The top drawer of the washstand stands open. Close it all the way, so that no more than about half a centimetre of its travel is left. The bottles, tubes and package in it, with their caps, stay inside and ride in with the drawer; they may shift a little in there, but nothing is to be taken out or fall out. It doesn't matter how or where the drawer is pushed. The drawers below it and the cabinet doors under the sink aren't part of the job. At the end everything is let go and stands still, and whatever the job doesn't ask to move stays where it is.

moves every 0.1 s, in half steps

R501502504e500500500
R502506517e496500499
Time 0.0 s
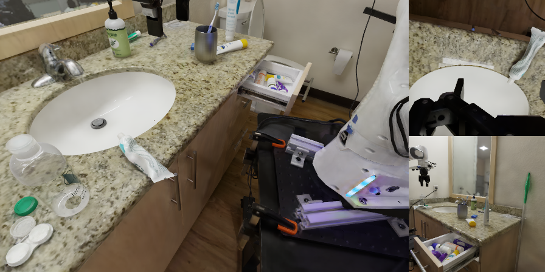C545 R490531338498600498466497406089e606434318

R503512536496500501500e492498498
R505520561493500502500e486498497
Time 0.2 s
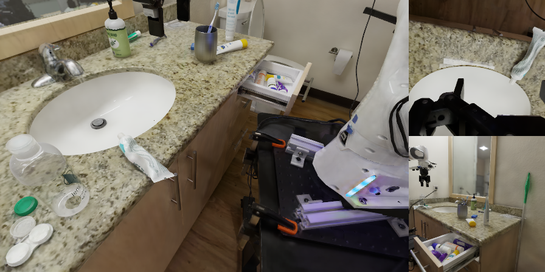C545 R490531340498600498466497406089e606434318

R509528587491498504500e480496497
R515536607490498508500e476496498
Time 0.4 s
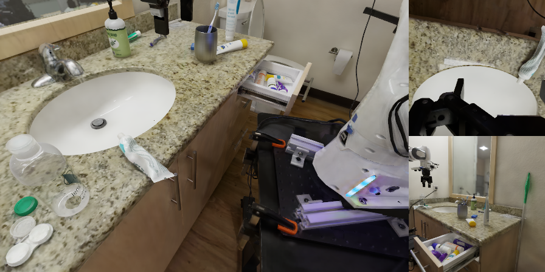C545 R491533346498600496465496406089e604434317

R523544623487498509500e471496499
R533550638489498512500e468496502
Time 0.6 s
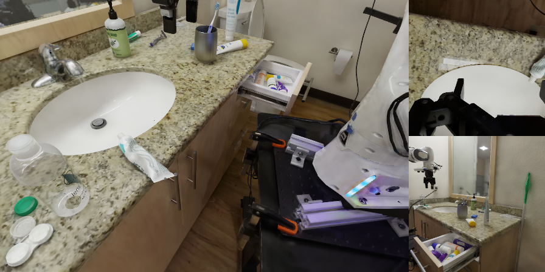C545 R493536356496600494465493406089e602434317

R547554650488500514500e468496506
R563558660490500516500e467496510
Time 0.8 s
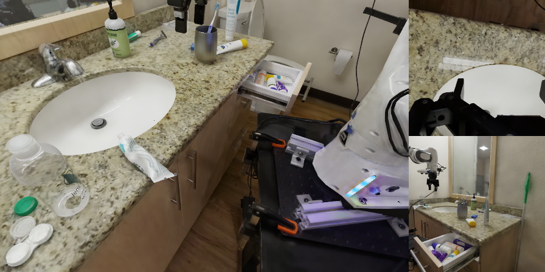C545 R497540367493599491465489407089e600434318

R582560667494502517500e466496514
R601562672495502519500e467496516
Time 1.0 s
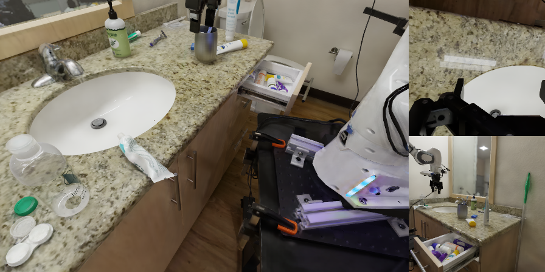C545 R504544380490599489464486408089e598433319

R622564671499504520500e470498521
R642566665503504519500e473498526
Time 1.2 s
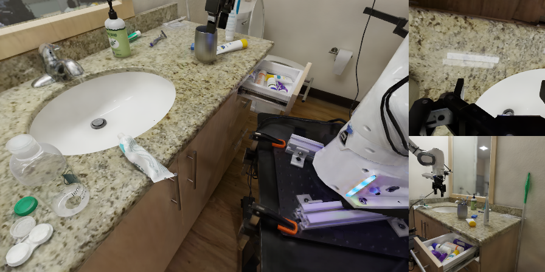C545 R514549394485598489464484408089e595433320

R661566656508506518500e476500529
R677568641510506517500e482500533
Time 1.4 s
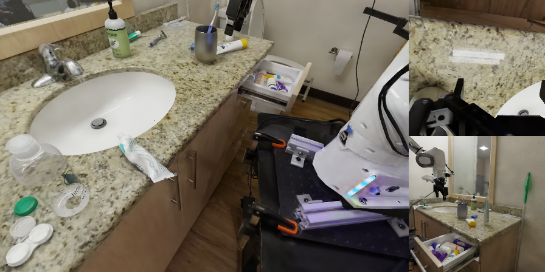C545 R526554406481598491462484409089e594433322

R690566624513508514500e487500534
R700566606516508512500e491502535
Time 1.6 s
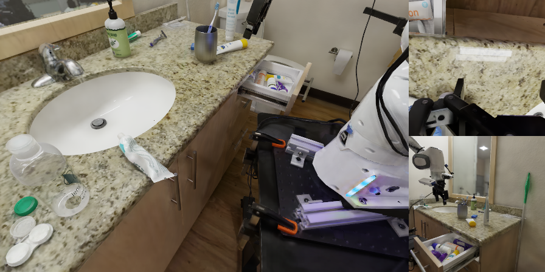C545 R542559415478597494460485409089e593433325

R707562587516508508500e495502536
R708560566517508504500e500502535
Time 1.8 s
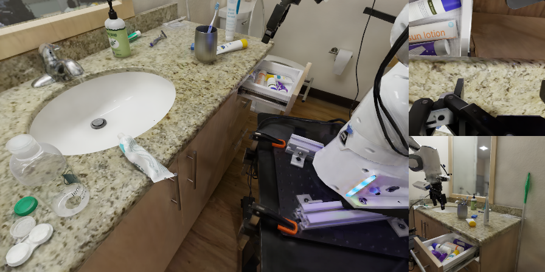C545 R558564422476597498458488410089e593433327

R705556547516508502500e504504532
R695552528516508500500e509504531
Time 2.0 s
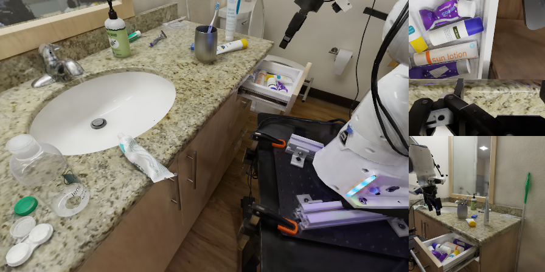C545 R574568425476597502455491411089e593433330

R680548512515508498500e512504528
R663542500513506497500e511504523
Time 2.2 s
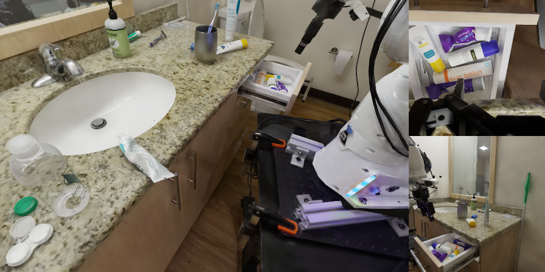C545 R588572426476597506453494412089e594434332

R640536492514506495500e512504519
R616530488511504497500e511504515
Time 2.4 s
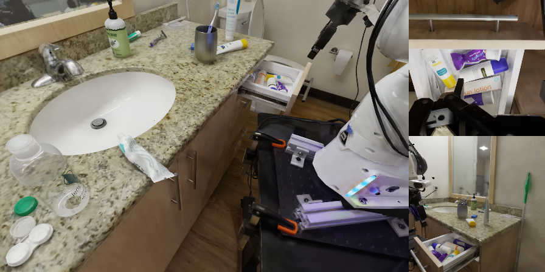C545 R599574425477597508451496413089e595434333

R589522489509502496500e508502510
R558514492507500498500e506502508
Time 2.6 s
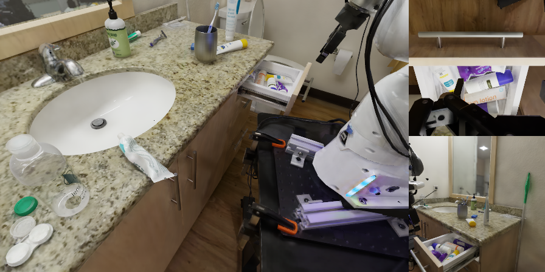C545 R606576423478597510450497413089e596434334

R532506498507500498500e503500503
R514502501
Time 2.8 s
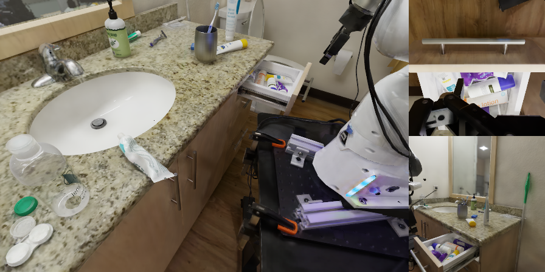C545 R608577423479597510450498413089e596434335

R505500503
R503500503
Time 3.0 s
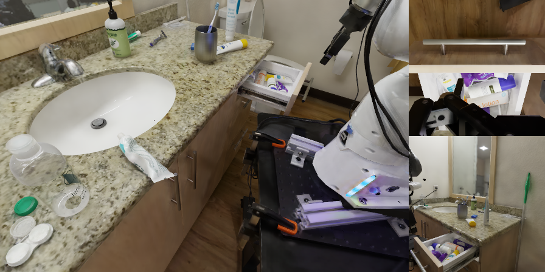C545 R608577423479597510450498414089e596434335

R503500503
R503500503
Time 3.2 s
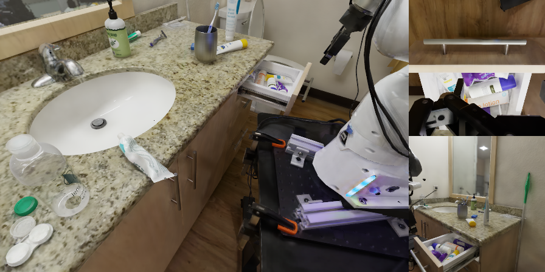C545 R608577423479597511450499413089e596434335

hold
hold
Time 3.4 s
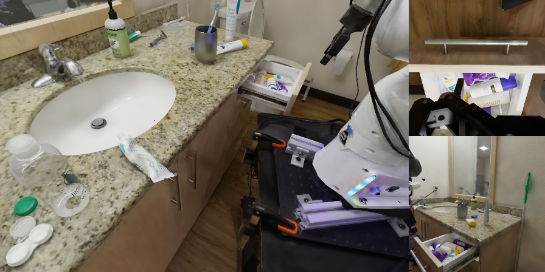C545 R608577423479597512450500413089e596434335

hold
hold
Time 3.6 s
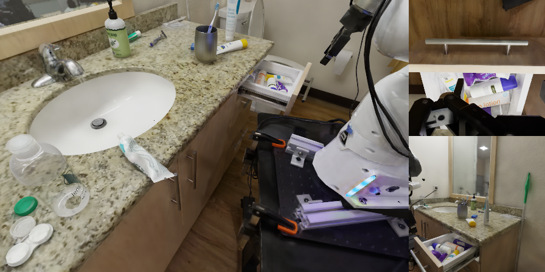C545 R609577423479597512450500413089e596434335

hold
R513518499
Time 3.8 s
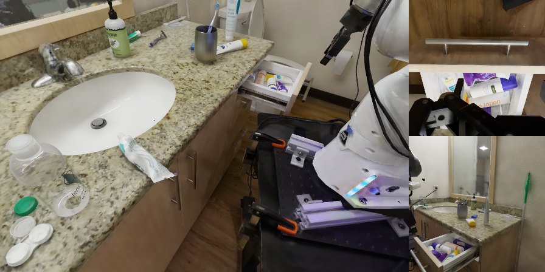C545 R609577424479597512450500413089e596434335

R525538500
R539562500
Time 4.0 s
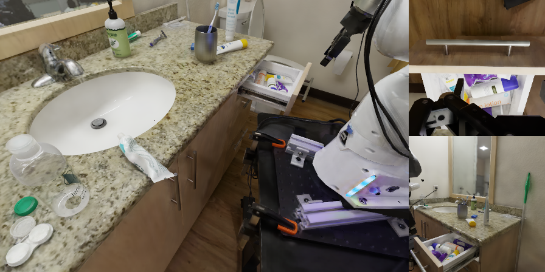C545 R609579423478597514450501413089e596435337

R551582500498498500500
R550580504
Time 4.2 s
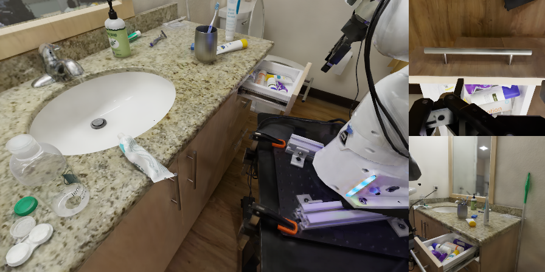C545 R612584422478597514450501413089e595436342

R551584511498498500500
R549588518
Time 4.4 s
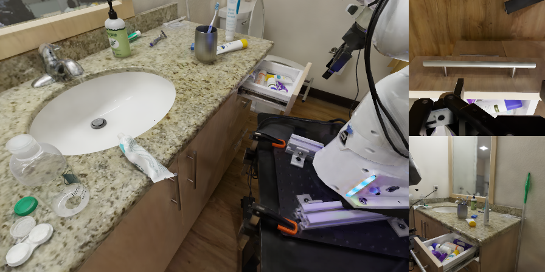C545 R615590421478597514450501413089e595438348

R544586521
R537594524500496500500
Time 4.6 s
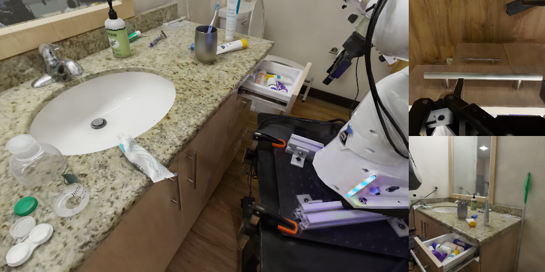C545 R618595422478596514450501413089e595441355

R530600528
R524596529
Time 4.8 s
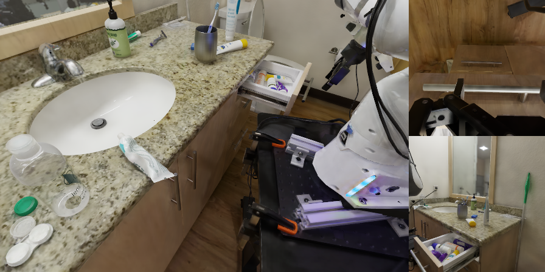C545 R620602422477596514451501413089e596445362

R512592534
R500586539500498502500
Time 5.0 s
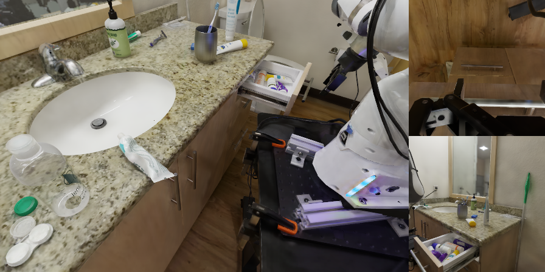C545 R621608423477596514451501413089e597449368

R485568544
R476552546
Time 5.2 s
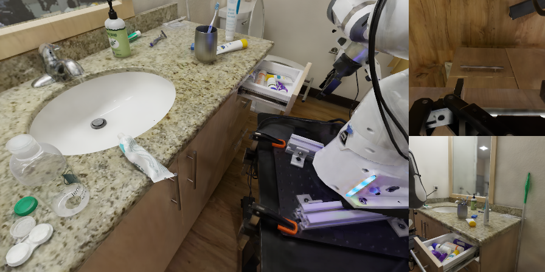C545 R619613425476596513451500413089e597452373

R470532544502498500500
R469518542
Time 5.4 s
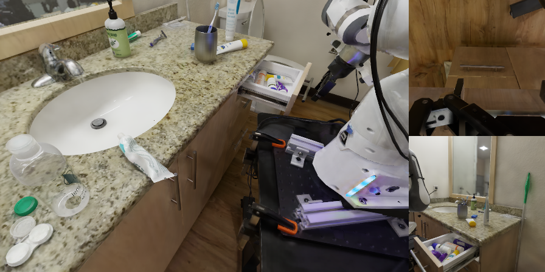C545 R617616427476596513451500413089e597454375

R465506541505498503500
R463502540505498505500
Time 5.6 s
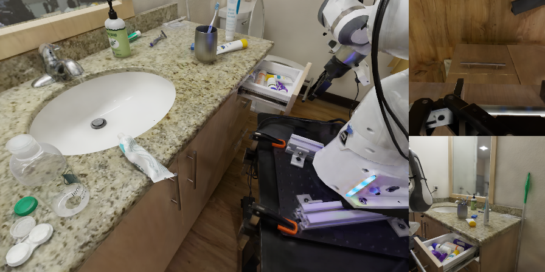C545 R614616429475596514452500412089e596455376

R454500542506500508500
R446502544506500510500
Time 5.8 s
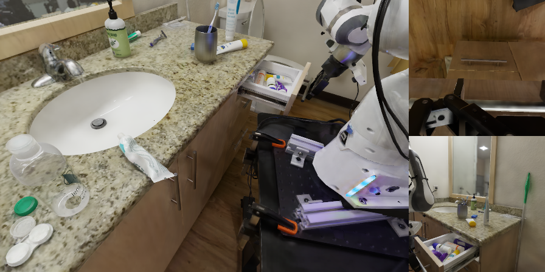C545 R612616430475596515451501413089e596455376

R424502555507498512500
R408502564509496515500
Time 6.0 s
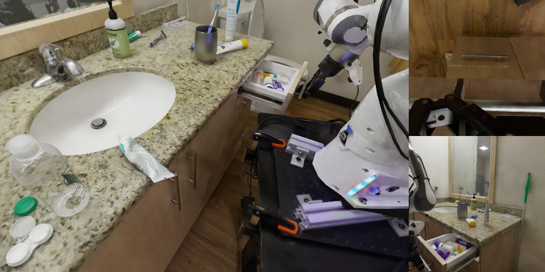C545 R608616432473595516451501413089e596456377

R422500555509496515500
R418500558509496515500
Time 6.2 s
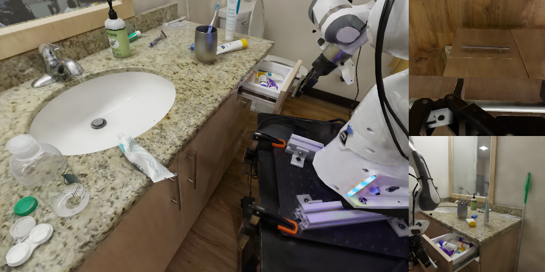C545 R603616435471594518451501413089e595456377

R415500559508498516500
R418500556508498516500
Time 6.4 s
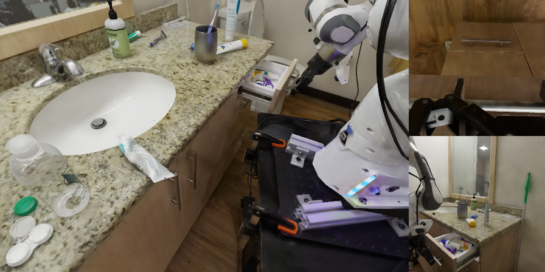C545 R599616438469593519451501413089e594457378

R408500562510496519500
R401500566509496521500
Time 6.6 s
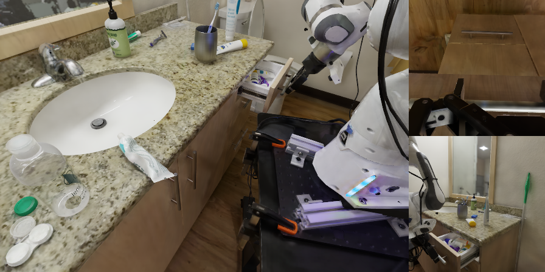C545 R594616441466592521450501413089e593458379

R408500562510496519500
R403500565510496519500
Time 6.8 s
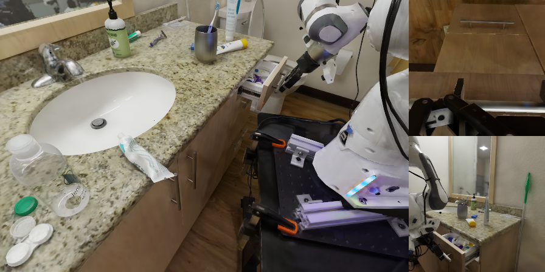C545 R588616444463590523451501413089e593459380

R399498565510496519500
R406498561510496519500
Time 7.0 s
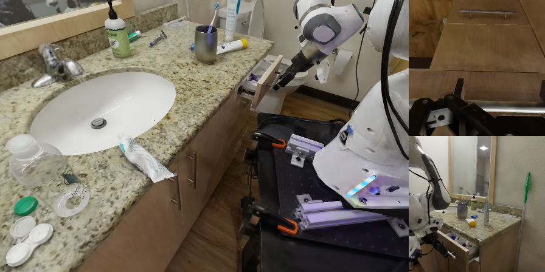C545 R583617447460588524450501413089e592460381

R402498562510496519500
R400498564509496521500
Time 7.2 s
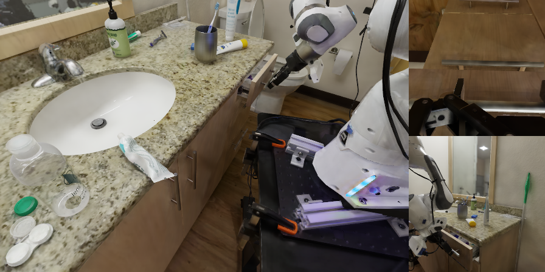C545 R577617450457587526450501413089e591461382

R404498563510496519500
R407498559508496516500
